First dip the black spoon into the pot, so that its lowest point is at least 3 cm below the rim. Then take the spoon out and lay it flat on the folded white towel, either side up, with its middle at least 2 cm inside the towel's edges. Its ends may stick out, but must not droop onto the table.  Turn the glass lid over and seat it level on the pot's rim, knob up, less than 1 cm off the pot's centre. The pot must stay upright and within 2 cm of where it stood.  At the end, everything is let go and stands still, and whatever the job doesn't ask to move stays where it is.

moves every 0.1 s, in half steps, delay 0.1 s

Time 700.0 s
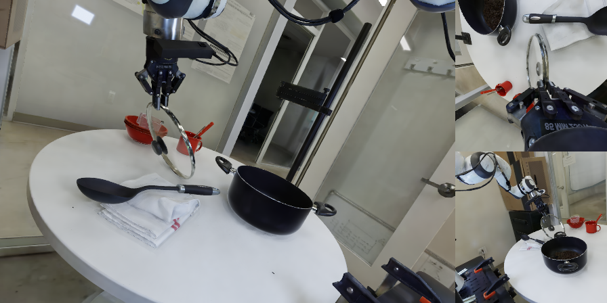C513 R465528414516596523433528431015e551433334

R530342448466500518484
R536338448466500518484
R536376448473498509490
R530416448481498503490
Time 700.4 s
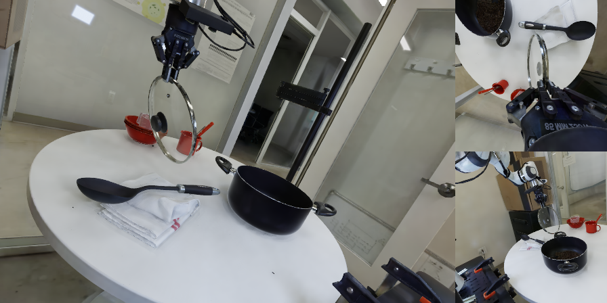C513 R466509414504599510430510429015e558423336

R524452446488498497490
R516474446491498496490
R513476450491498496490
R512472455493500496490
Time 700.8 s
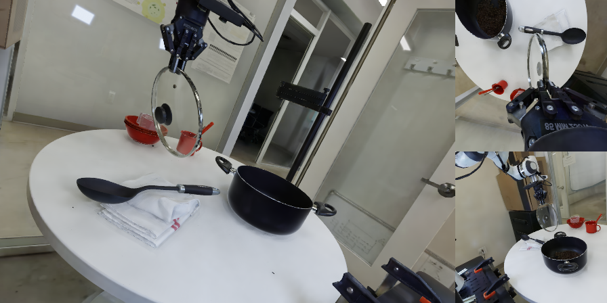C513 R467508412503600507431508428015e561419336

R512466464495500497490
R510468476
R507476487
R505490495
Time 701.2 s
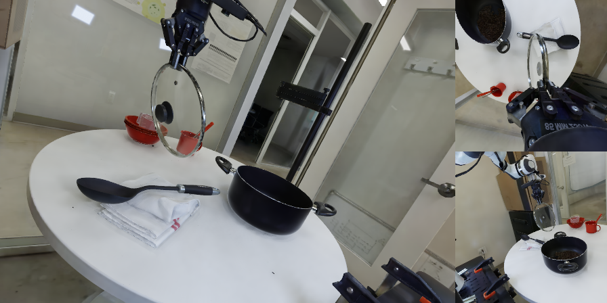C513 R469503407505600505431507428015e561416334

hold
R499510504
R498510508
R496506509
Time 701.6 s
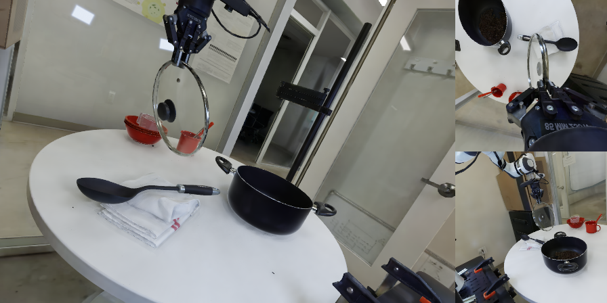C513 R470503406506600504431507428015e562414334

R494504509
R492502508
R490502506
R490502506
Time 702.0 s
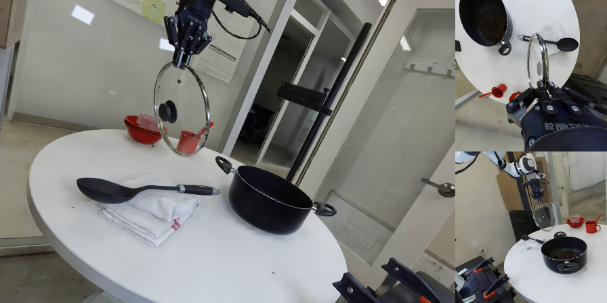C513 R470503406506600504431507428015e563414334

R514478510488502515490
R538452514474504528490
R575440522463508538490
R609436524460510543490
R638448519459512545490
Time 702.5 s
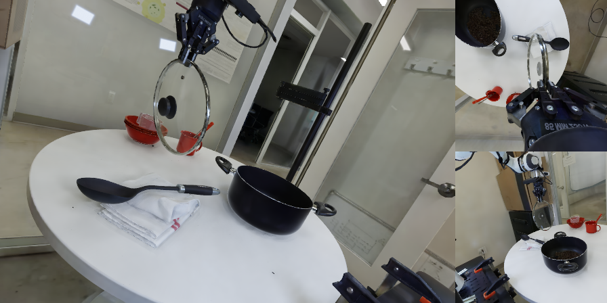C513 R476498411489599489428485432015e571411338

R653462509461514546490
R662480499464518544490
R663490495466520543490
R663500493470520544490
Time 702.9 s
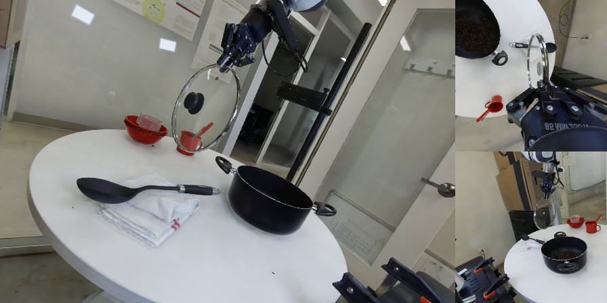C513 R499494419465589471430455445015e587403341

R661506493472520542490
R657512492472520542490
R656514489472518542490
R650518490472516544490
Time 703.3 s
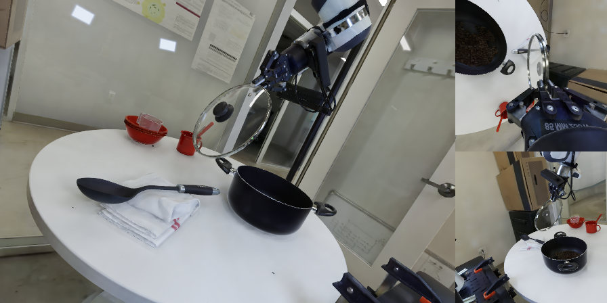C513 R525498424443575466436434461015e601400343

R647520493471516546490
R641528498471514548490
R636536502472514551490
R630548507471512555490
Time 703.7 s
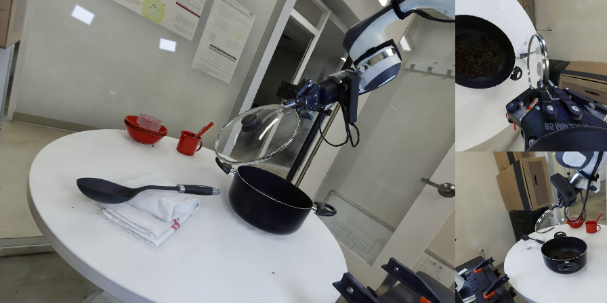C513 R550503426426557465449418475015e614404348

R625554514471508556490
R615562520471504563490
R607568526470502567490
R580566525474500561490
